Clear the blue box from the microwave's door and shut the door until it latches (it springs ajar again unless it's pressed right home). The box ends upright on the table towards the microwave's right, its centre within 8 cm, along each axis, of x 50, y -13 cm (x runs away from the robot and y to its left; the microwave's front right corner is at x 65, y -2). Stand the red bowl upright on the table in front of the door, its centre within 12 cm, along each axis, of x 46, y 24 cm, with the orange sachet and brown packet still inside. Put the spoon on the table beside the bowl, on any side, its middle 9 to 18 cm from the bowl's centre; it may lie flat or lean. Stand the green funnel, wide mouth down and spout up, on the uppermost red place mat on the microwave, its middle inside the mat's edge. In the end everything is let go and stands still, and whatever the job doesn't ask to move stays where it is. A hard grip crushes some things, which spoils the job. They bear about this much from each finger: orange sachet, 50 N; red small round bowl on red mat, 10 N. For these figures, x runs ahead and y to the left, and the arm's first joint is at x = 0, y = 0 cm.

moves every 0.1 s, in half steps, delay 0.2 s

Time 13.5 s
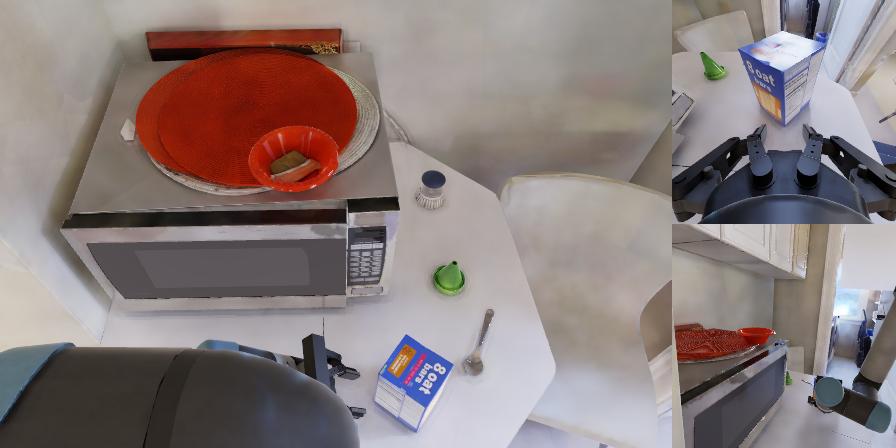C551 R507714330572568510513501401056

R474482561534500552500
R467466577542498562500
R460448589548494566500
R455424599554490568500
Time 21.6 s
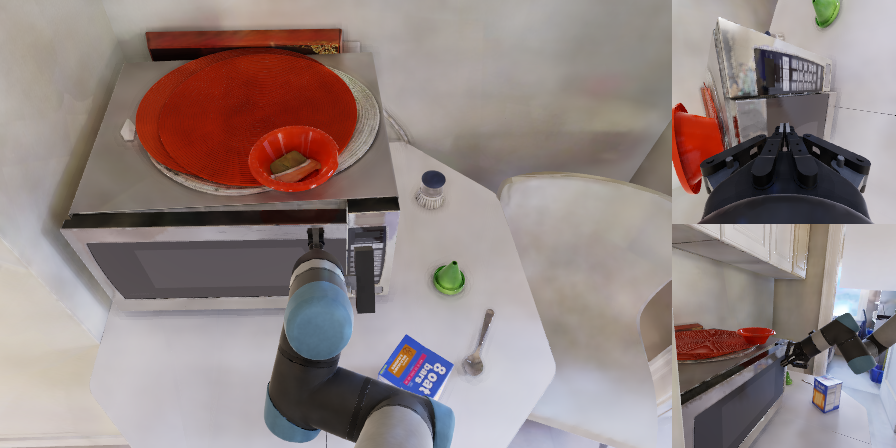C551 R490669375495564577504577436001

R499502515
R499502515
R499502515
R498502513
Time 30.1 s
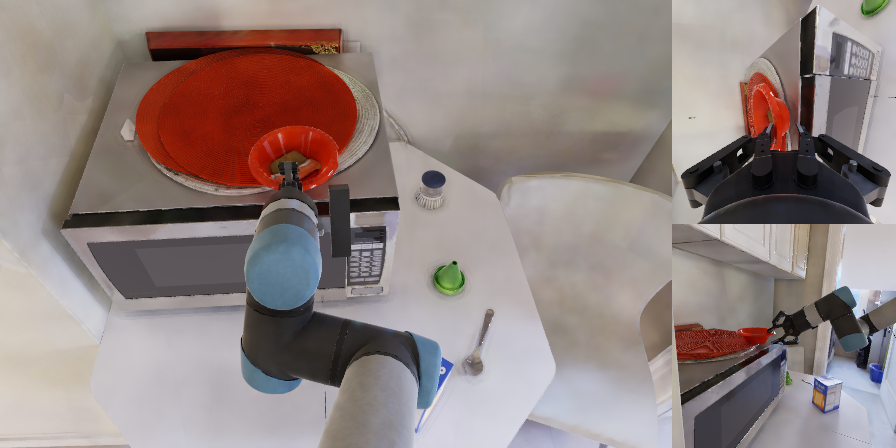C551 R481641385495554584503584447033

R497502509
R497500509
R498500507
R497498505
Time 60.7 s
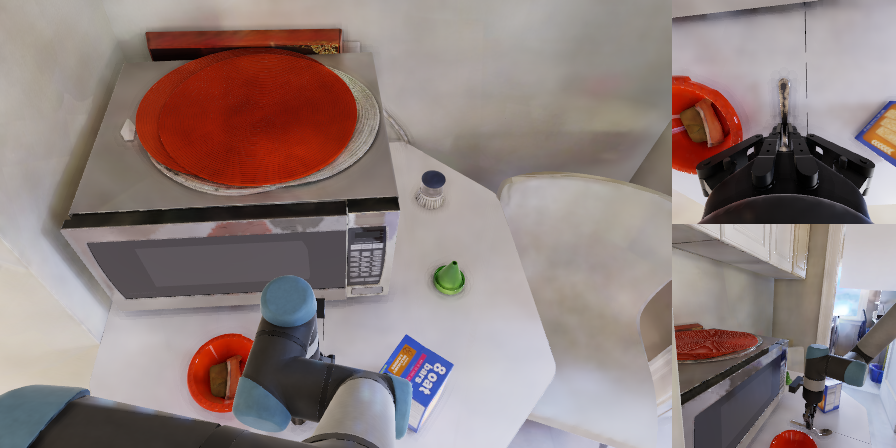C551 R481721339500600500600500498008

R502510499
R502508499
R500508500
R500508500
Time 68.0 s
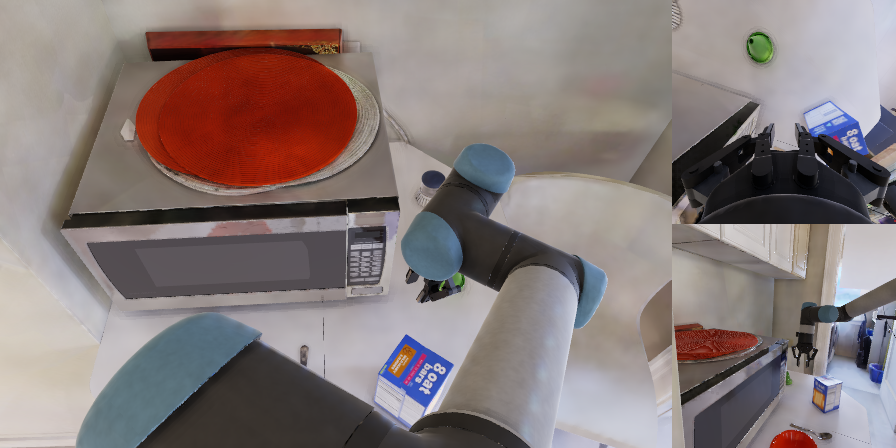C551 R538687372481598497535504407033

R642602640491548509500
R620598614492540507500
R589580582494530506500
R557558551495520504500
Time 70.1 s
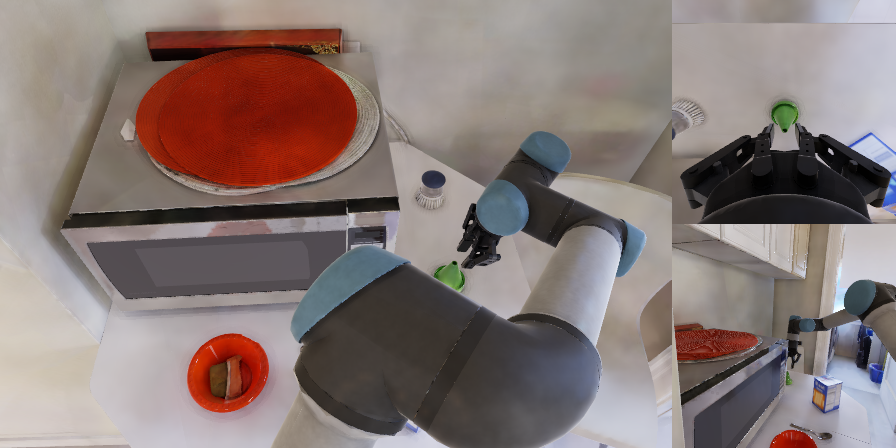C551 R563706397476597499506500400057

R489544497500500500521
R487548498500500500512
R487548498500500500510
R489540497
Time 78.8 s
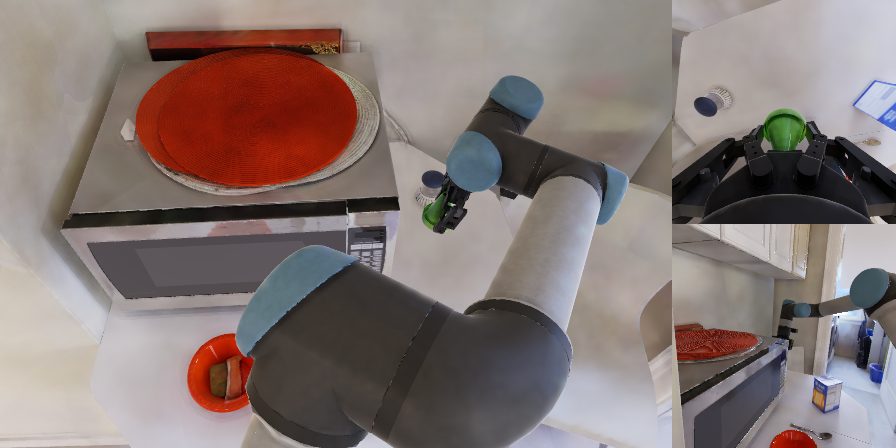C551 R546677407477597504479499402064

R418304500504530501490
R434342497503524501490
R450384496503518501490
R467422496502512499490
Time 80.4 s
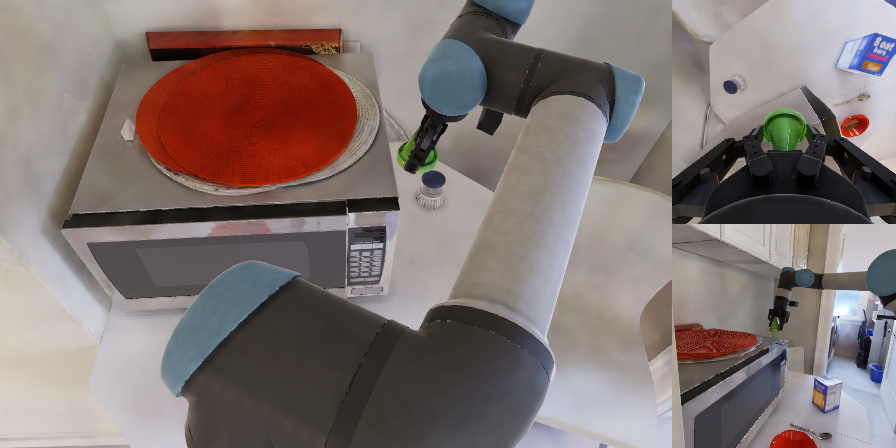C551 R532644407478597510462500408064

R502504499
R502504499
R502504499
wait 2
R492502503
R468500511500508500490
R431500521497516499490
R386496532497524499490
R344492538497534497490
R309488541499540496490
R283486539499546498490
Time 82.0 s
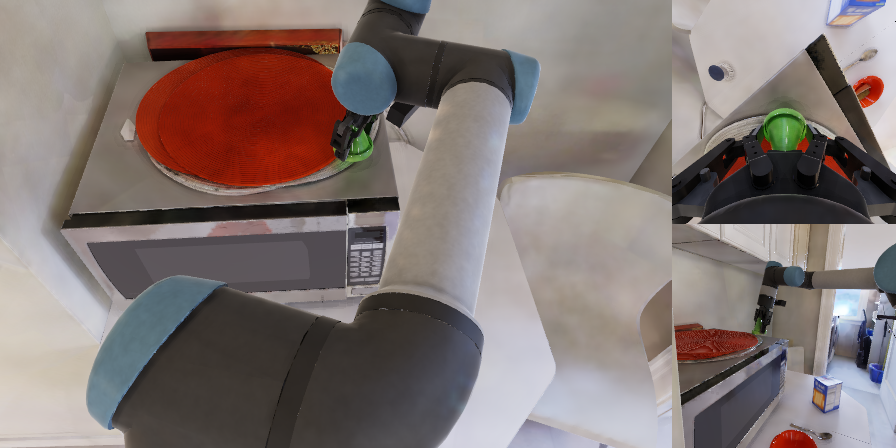C551 R498643415482597514439500420064

R360486503503528501490
R407488499501518502490
R445492499501510502490
R470494499
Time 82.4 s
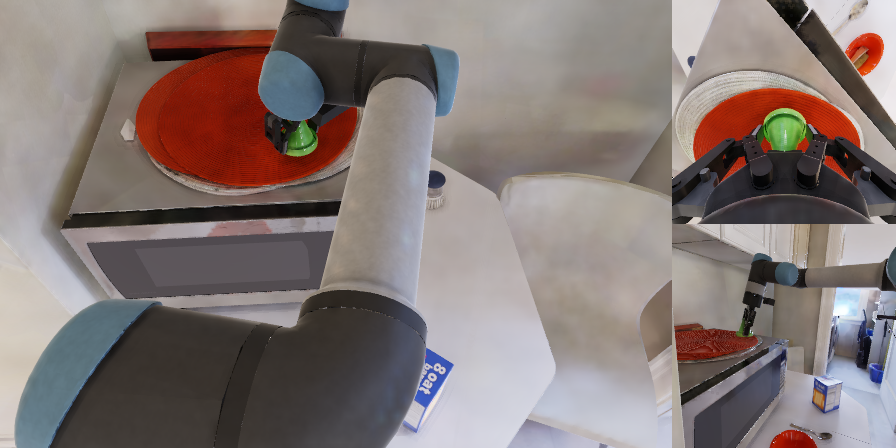C551 R478642416483597517428500430064

R485494499
R491494499
R494494500
R496496499
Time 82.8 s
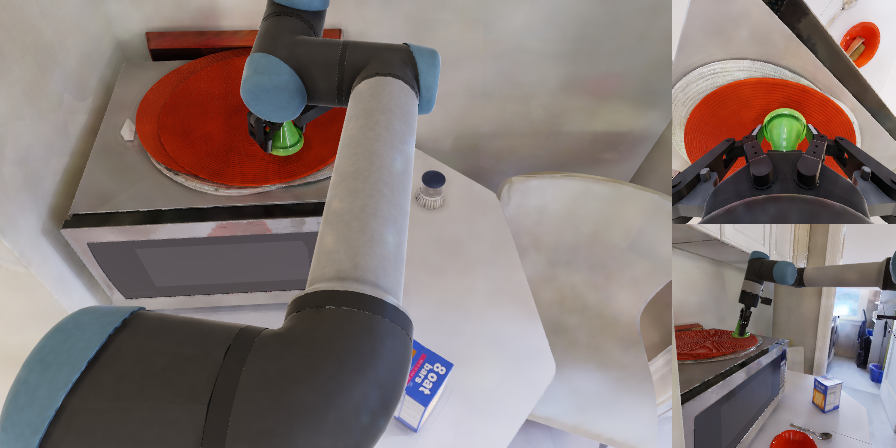C551 R474642416483597517427499432064

R497496499
hold
hold
hold
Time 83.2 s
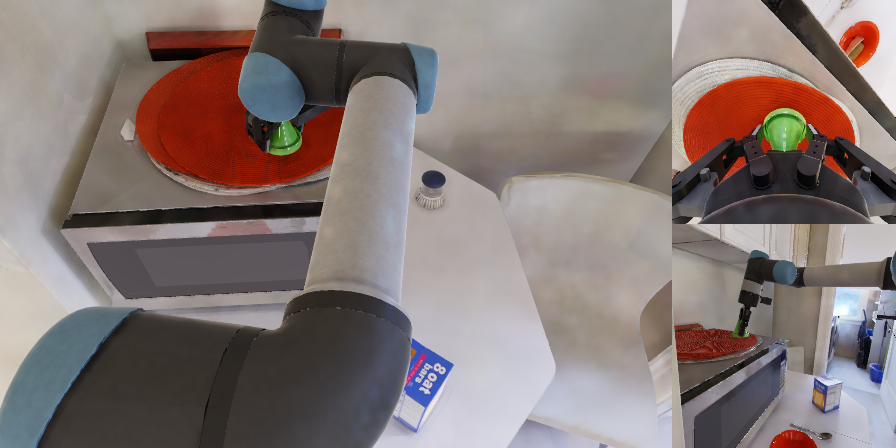C551 R474641416483597517427499432064

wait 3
R501506502
R501512502
R501514502
R500518500
R500520500
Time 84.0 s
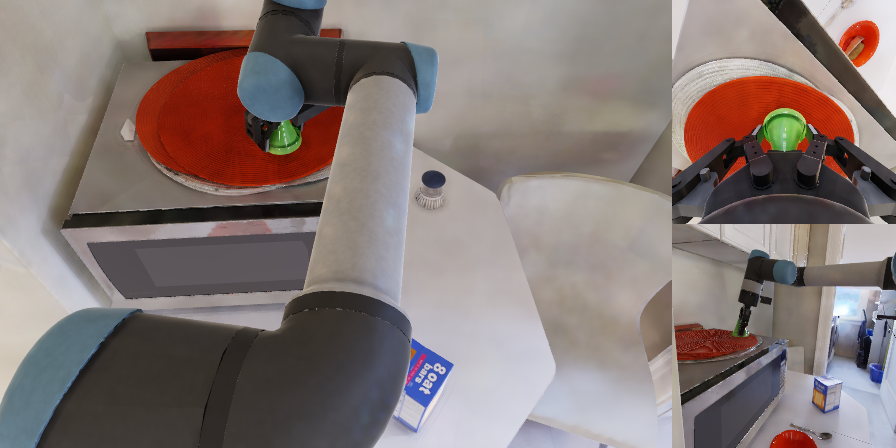C551 R474641416483597518427500432064

R500520500
R500518500
R500516500
R500514500
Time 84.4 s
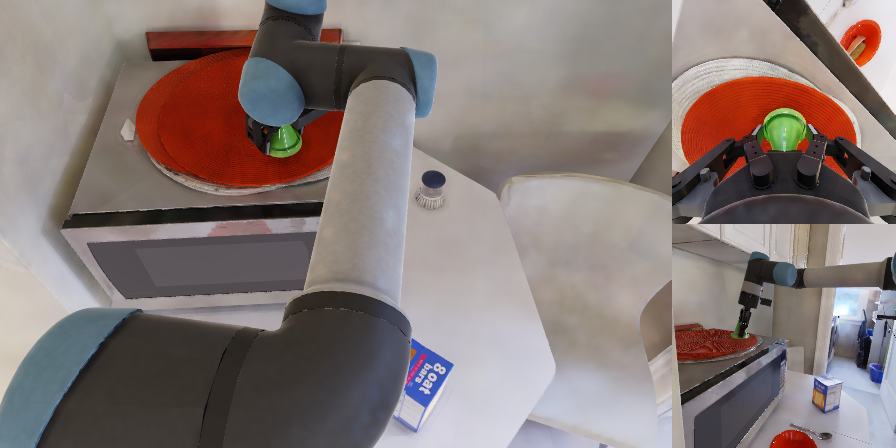C551 R474643416483597518427500432064

R500514500
R500512500
R500512500
R500512500
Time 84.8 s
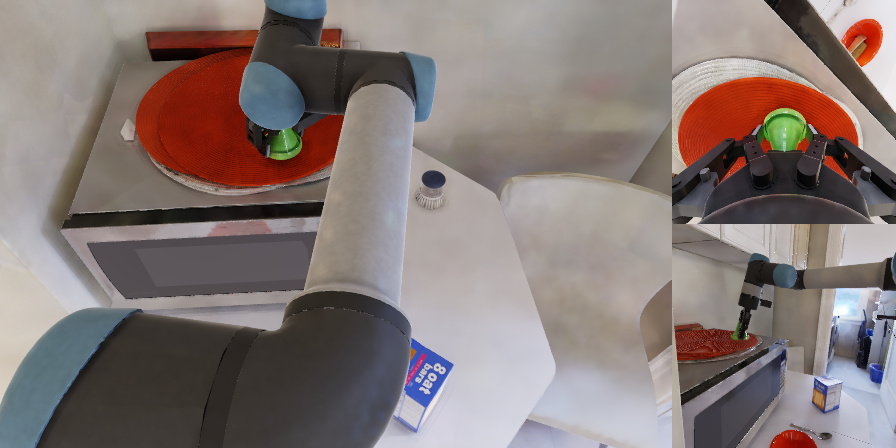C551 R474644416483597518427500432064

R501512502
R501514502
R501514502
R500514500
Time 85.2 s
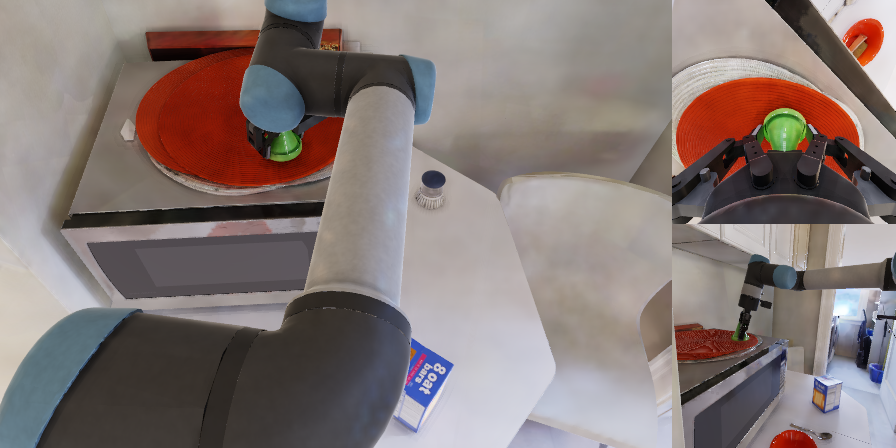C551 R474645416483597518427500432064

R500516500
R500516500
R500514500
R500512500
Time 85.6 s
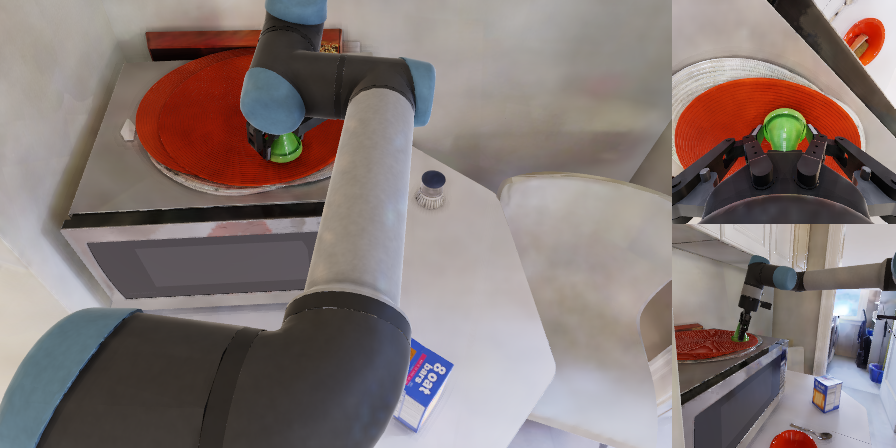C551 R474646416483597518427500432064

R500508500
R501508502
R501506502
R501506502
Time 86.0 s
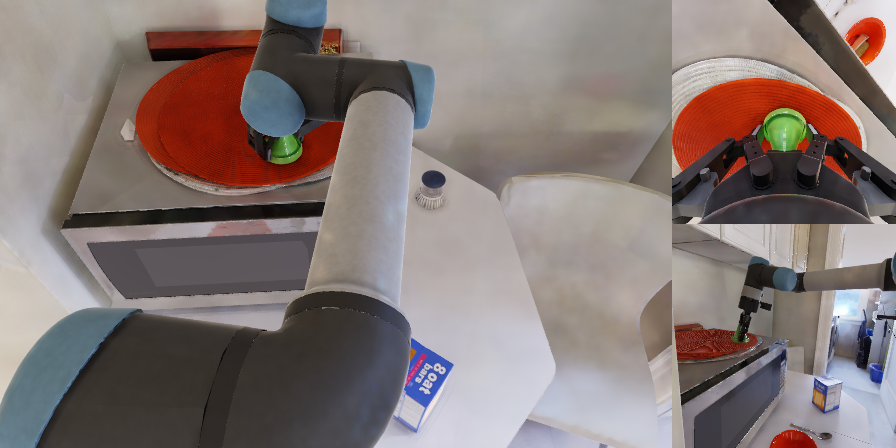C551 R474647416483597518427500432064

R501506502
R500504500
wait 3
R503490497500500500521
R504478494500500500521
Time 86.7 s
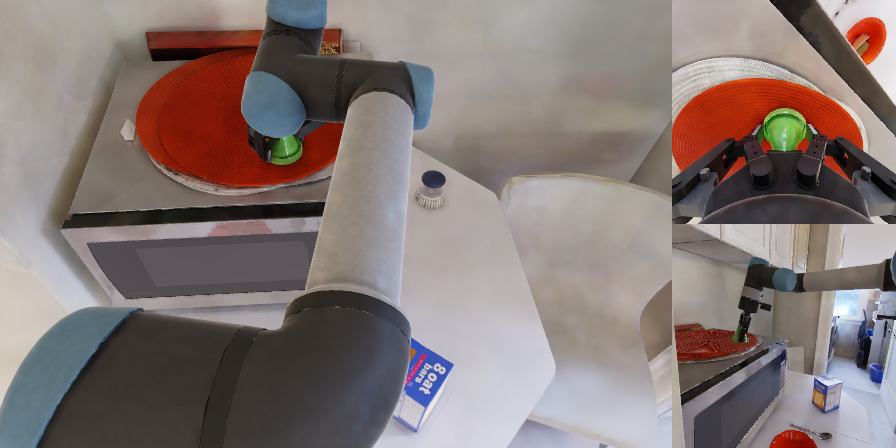C551 R474647416483597518427500432064

R506470492500500500521
R508460491500500500521
R509450491502500499515
R509446491
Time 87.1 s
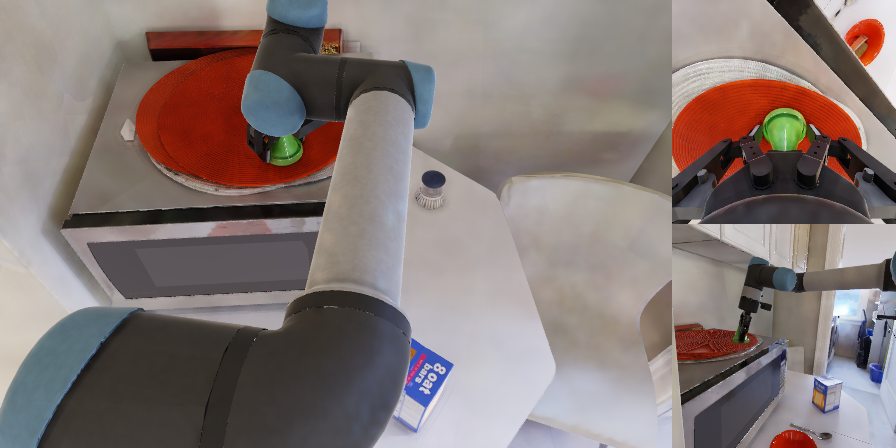C551 R474646415483597517427499432085

R509442489
R510440486
R508446487
R510444486
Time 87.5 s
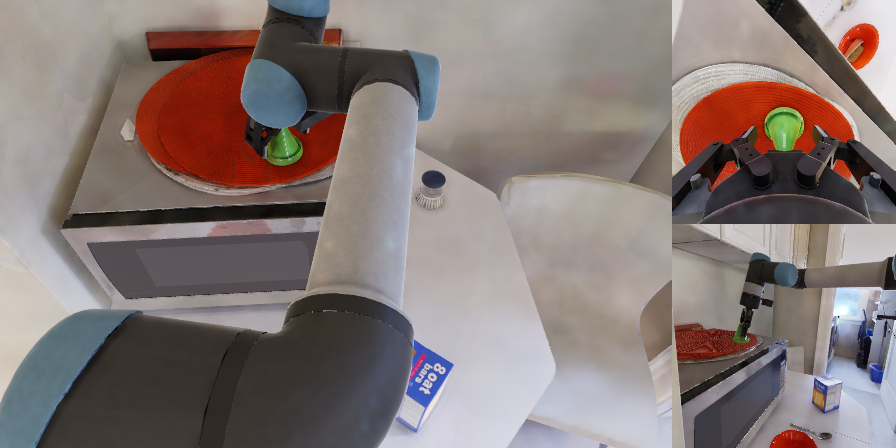C551 R475642414483597517427499431085

R509444484
R508448487
R509448484
R509446482
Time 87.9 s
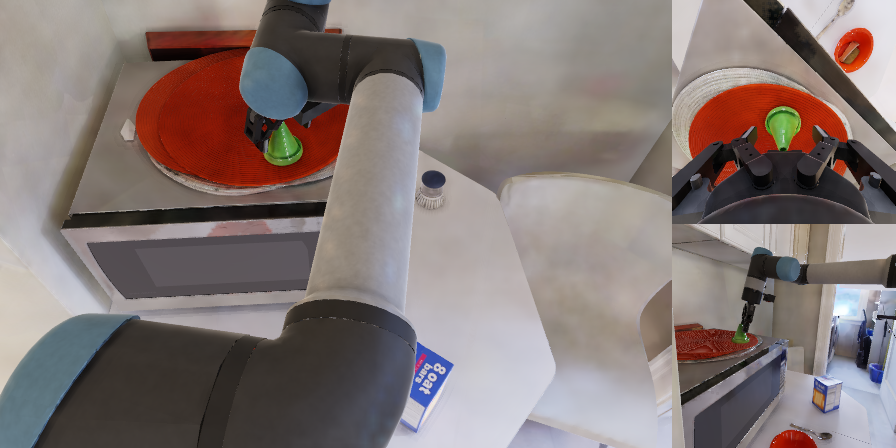C551 R476637412483597517427499431085

R509444478
R509444478
R510446473
R509446470
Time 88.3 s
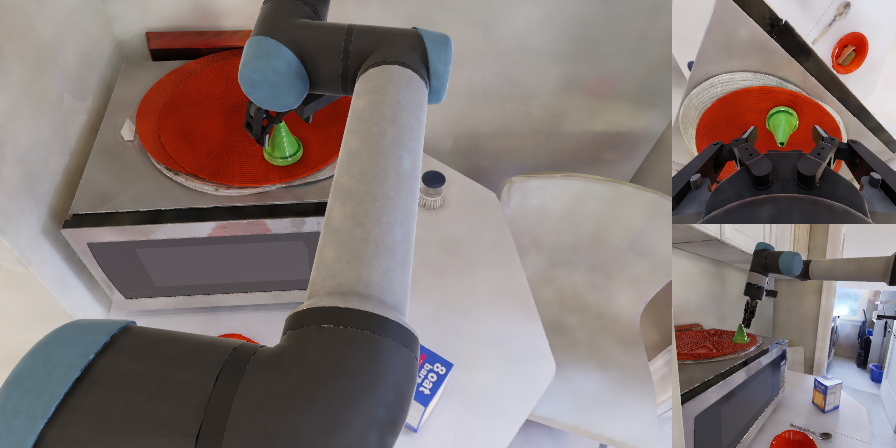C551 R477633411483597517427499431085

R510446467
R508456472
R506466479
R504476486
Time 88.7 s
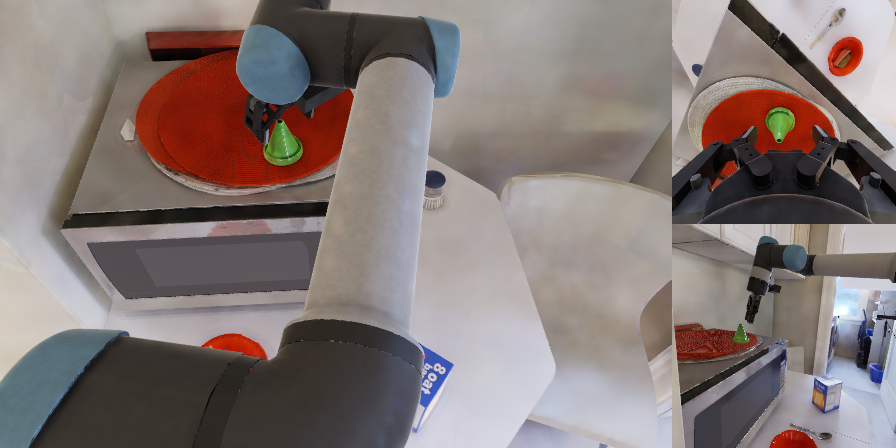C551 R477628408483597517427499431085

R503482491
R502486493
R502486493
R501488496
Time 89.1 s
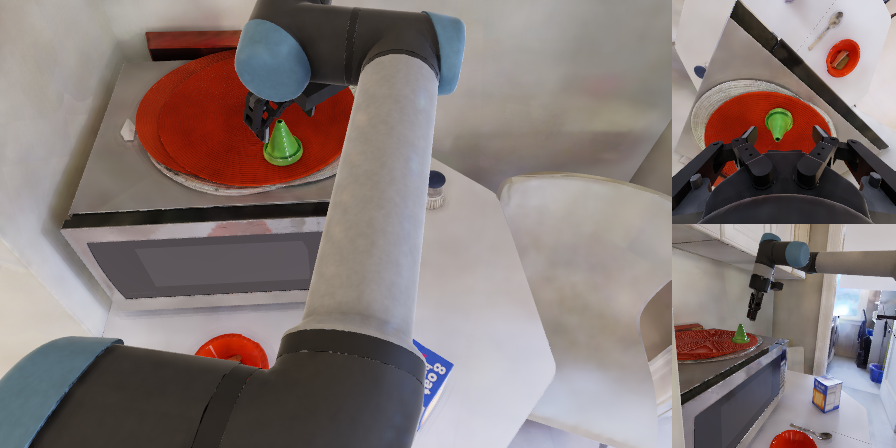C551 R478627406483597517427500431085

R501492496
R499494498
hold
hold
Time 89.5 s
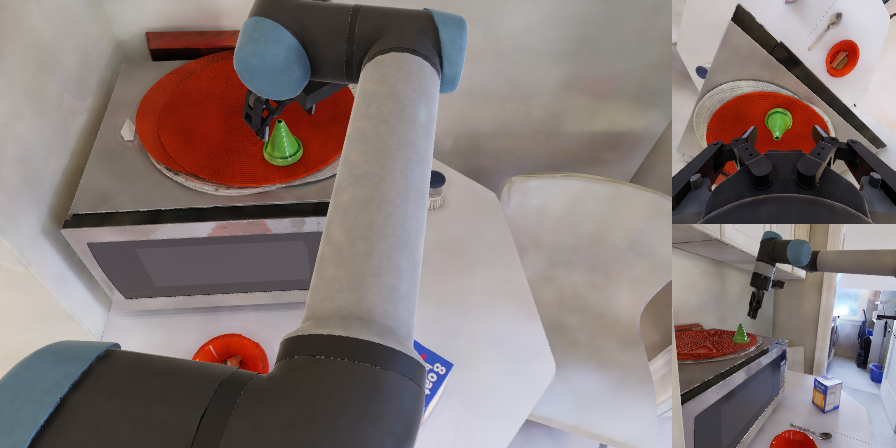C551 R478625406483597518427500432085

hold
hold
hold
hold
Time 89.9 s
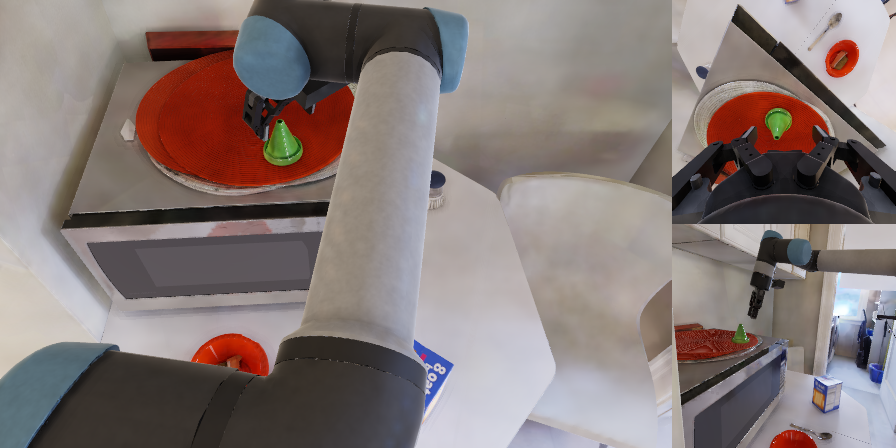C551 R478625405483597518427500432085

hold
hold
hold
hold
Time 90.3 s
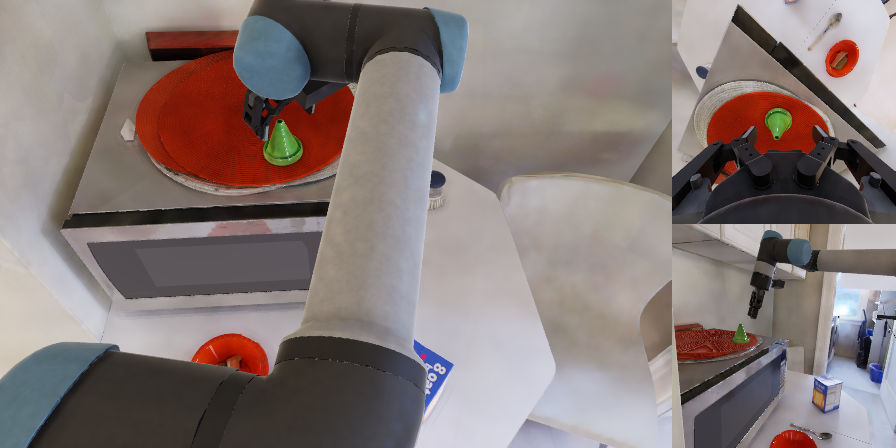C551 R478625405483597518427500432085

hold
hold
hold
hold
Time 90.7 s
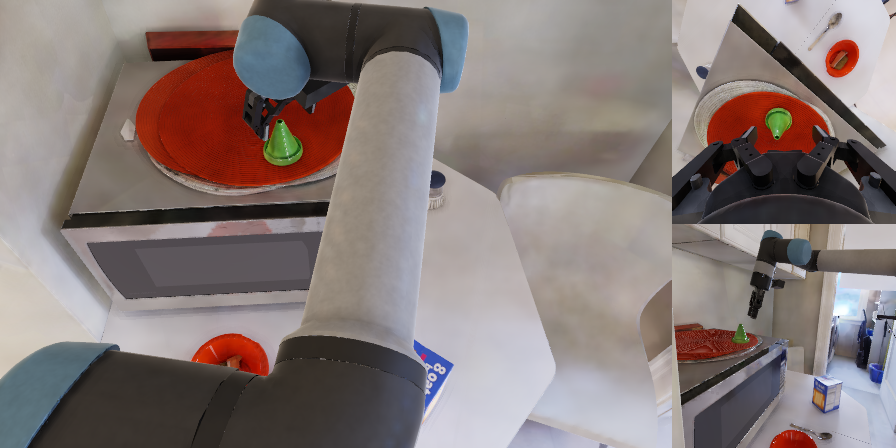C551 R478625406483597518427500432085

done
